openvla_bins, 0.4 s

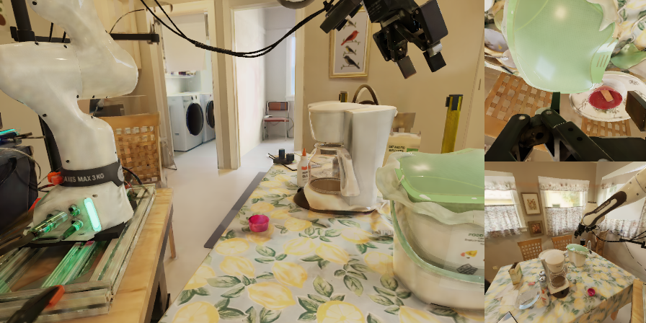R 318 -161 485, 51 85 14, -3 -15 99, 68. Camera 383, -4 -96 -27

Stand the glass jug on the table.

121 153 162 125 128 120 111
